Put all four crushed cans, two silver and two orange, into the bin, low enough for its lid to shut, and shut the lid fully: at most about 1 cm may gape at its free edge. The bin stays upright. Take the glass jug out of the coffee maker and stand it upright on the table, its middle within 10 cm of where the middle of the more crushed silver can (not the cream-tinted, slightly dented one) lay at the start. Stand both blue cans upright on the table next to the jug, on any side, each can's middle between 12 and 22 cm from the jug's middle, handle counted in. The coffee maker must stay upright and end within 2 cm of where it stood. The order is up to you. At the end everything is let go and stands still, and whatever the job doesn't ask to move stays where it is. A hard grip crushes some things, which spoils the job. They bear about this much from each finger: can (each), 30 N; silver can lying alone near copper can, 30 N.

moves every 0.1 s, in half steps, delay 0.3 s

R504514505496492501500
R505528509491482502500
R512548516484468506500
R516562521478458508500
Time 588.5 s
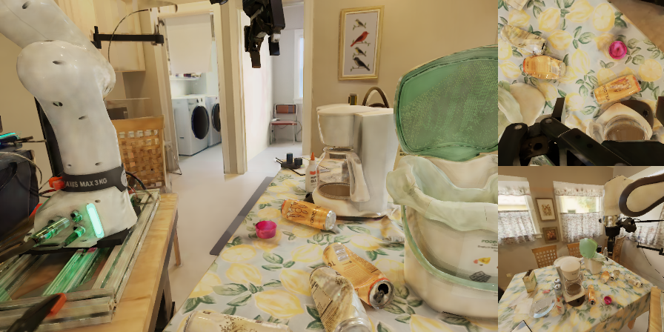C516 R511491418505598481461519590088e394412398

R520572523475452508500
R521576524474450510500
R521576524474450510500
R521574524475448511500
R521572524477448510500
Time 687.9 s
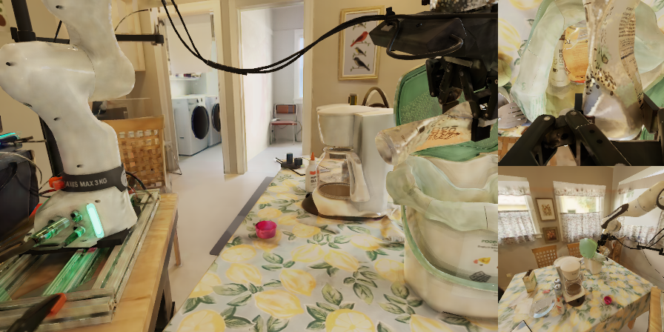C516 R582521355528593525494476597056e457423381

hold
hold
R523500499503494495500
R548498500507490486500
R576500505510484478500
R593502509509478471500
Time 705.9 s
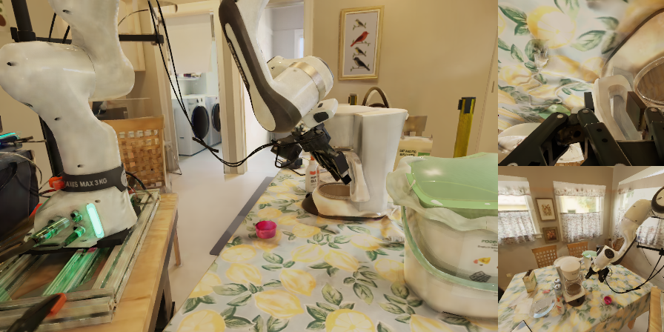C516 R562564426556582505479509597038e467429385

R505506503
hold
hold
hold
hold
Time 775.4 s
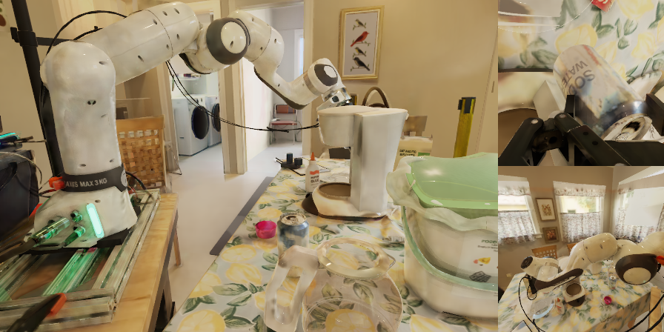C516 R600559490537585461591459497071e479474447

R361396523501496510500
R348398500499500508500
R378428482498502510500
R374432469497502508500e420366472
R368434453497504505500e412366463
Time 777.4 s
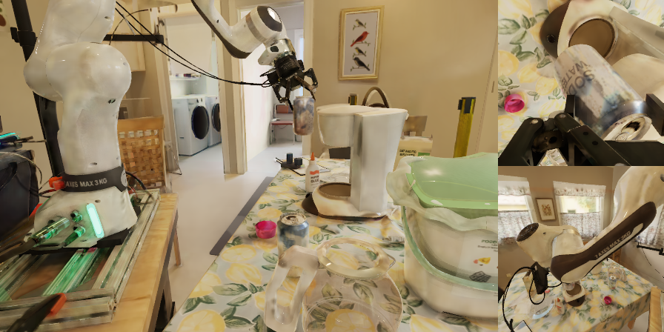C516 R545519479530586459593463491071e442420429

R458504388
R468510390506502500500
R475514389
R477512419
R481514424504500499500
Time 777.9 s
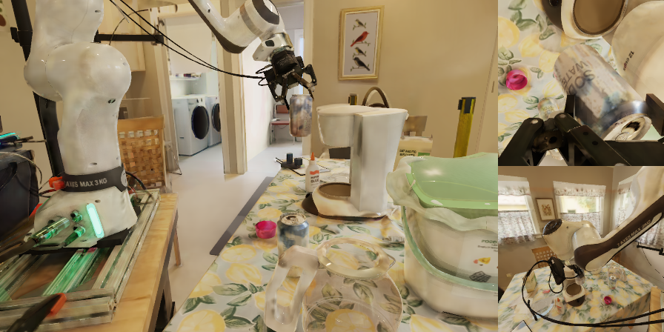C516 R541518460527586457592464487071e437415418

R485516422504500499500
R493520410503500497500
R491518429
R492520427502500499500
R491524426502502499500
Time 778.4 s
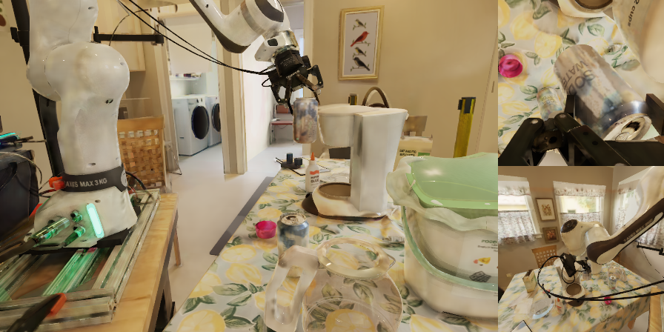C516 R542520444526586456592464483071e435413411

R496528416502504499500
R493522434
R492528433504502499500
R493532432504504499500
R494538420503506500500
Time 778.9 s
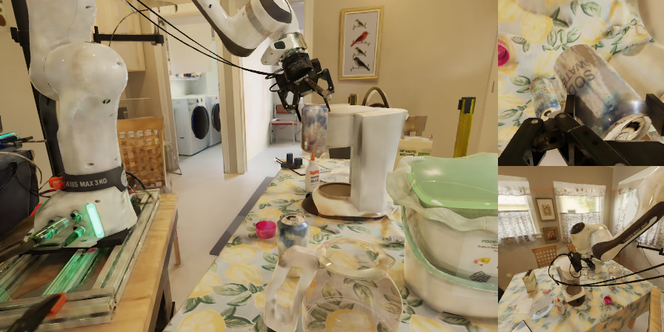C516 R545523430523586454590464478071e436413408

R491532438
R491540441502506499500
R493550440502508499500
R495562430502512499500
R492552446502508499500
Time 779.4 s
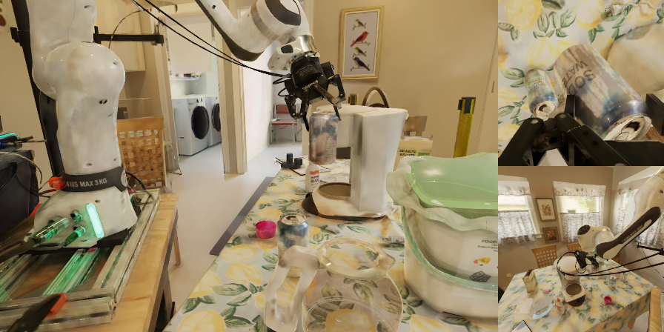C516 R546527417520586454589464471071e437413406

R492558446500510500500
R491562447502512499500
R490570440502516499500
R489560454502512499500
R489564454503516500500
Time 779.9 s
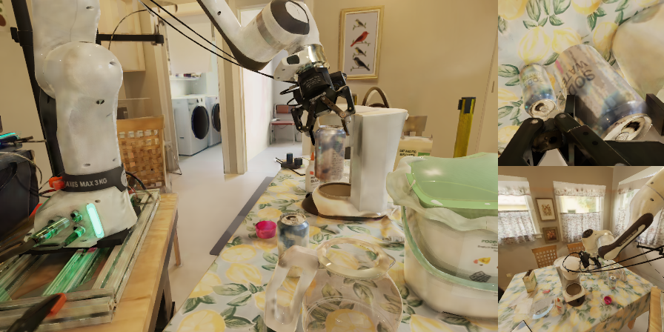C516 R548535405516586452585464463071e441414407

R489570454503518500500
R489578448503522500500
R491564460503516500500
R494566460502518499500
R497570460502520499500
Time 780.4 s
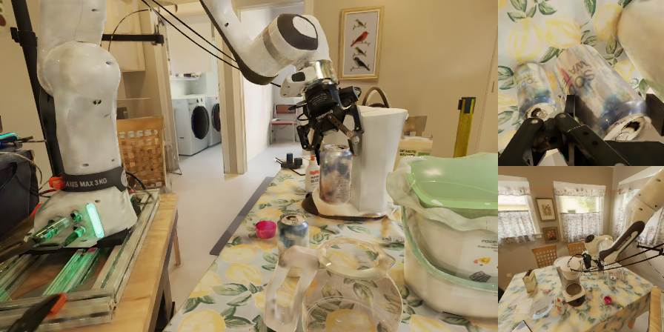C516 R548545394510586450580463453071e447417411

R499580453500522500500
R498564467499516498500
R499568472497514500500e544546562
R497570479499512498500e543548564
R497570481498510501500
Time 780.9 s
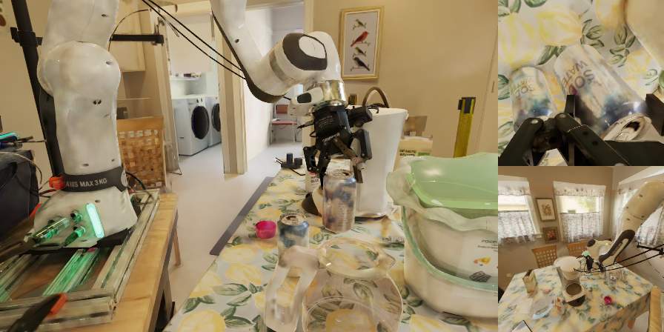C516 R548557385504586450573463442071e455423417

R497558484
R495550488
R495544491e517536546
R492540494e512534548
R490534495
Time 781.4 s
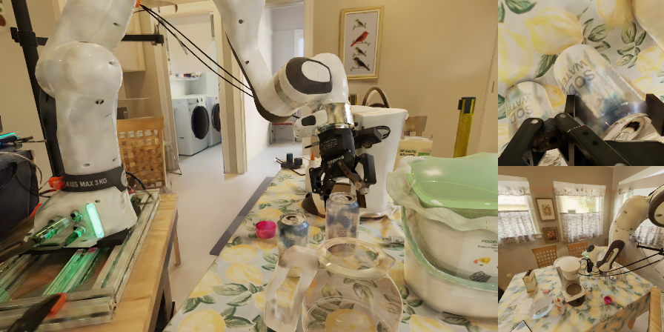C516 R548567381501585448567461437071e462430426

R490530498
R490524498
R489522496e502526538
R487522498e499528541
R489524499
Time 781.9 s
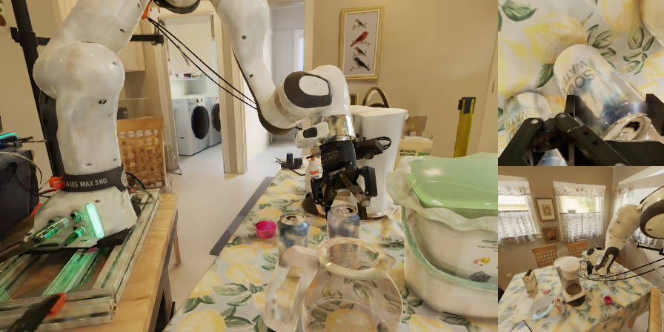C516 R549572381500586448567461436071e465436433

R487520498
R488516495
R488508492
R486504493
R486502496
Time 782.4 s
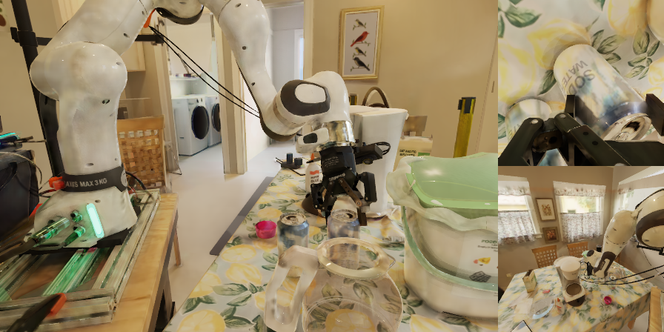C516 R549576381501586448567461437071e466440437

R485504498
R485504498
R486504499
R487502501
R491500502
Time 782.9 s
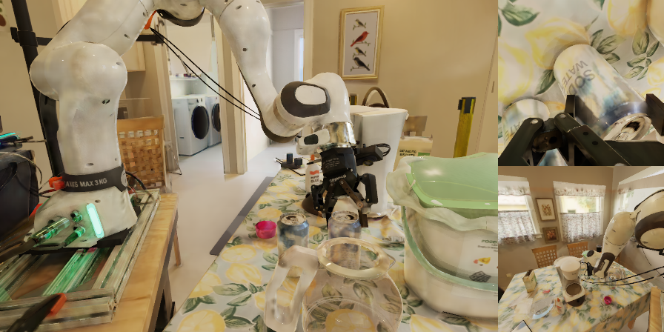C516 R549576381501586448568462438071e466440438

R491500502
R493500504
R493500504
R494500502
R494500502
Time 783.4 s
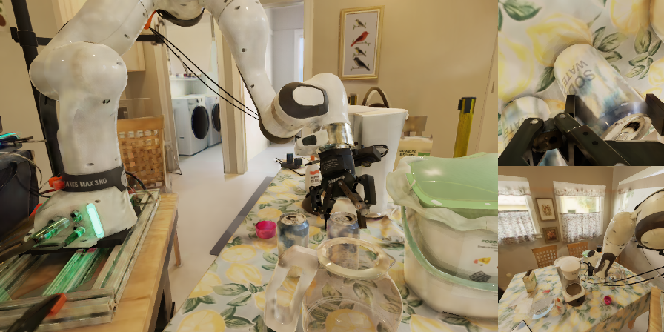C516 R548576380501586448569462438071e466440438

R495500504
R498500504
hold
R503500503
R503500503
R503500503
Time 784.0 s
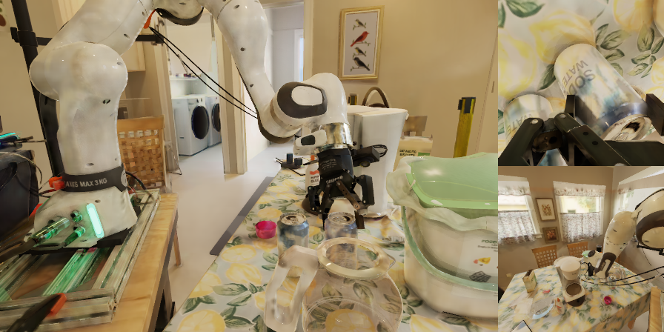C516 R547576380500586449569463438071e465440438

R503500503
hold
R503500500500502500515
R503500500500502500515
R503500500500502500513
hold
R503498497
R503498497
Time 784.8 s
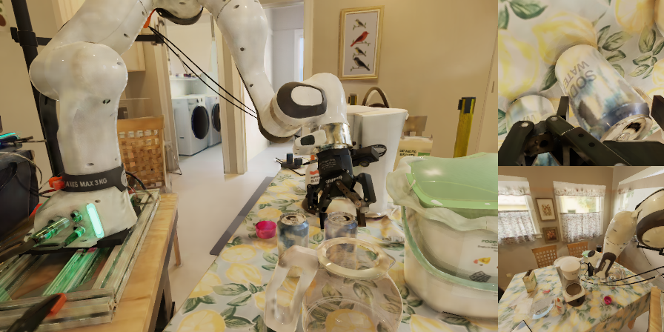C516 R547576381500586449569463438086e465440438

R503498497
R503498497
hold
hold
hold
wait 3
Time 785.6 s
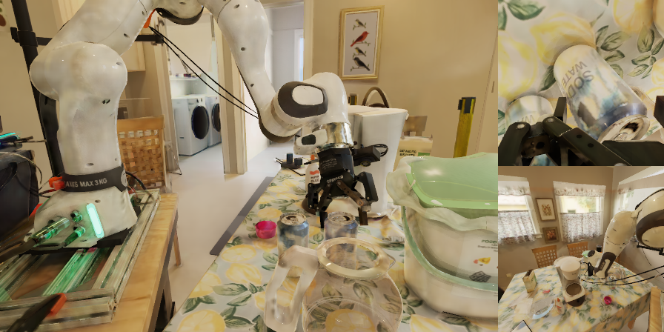C516 R548576381500586449568463437086e465439438

hold
R499482511
R500464521
R498432534
R493404541e428456521
R481380530e410442515
R469372519
R460388506
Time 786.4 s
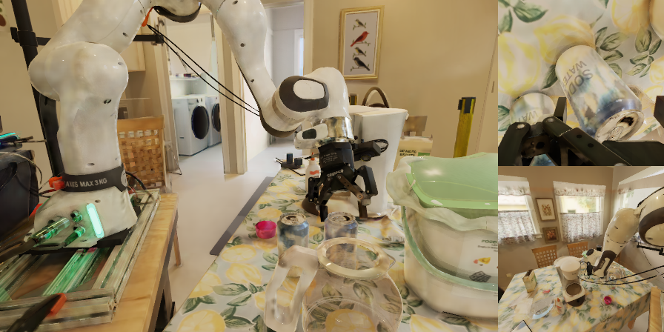C516 R548569384499586449568463437086e461436438

R456406496
R465442491504494502500e444460485
R473470494504494502500e464476492
R483490496501494502500
R490496501
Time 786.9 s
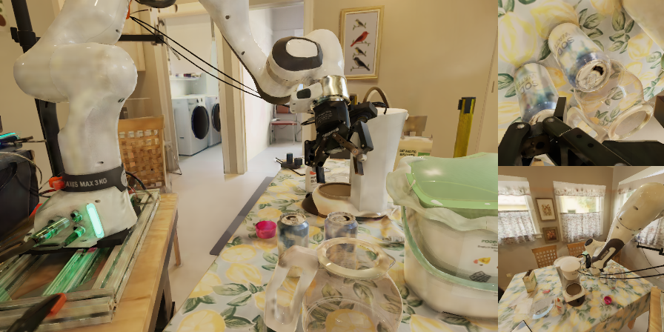C516 R545549386500586448566461436086e449428438

R494496502
R498494501
R500494500
hold
hold
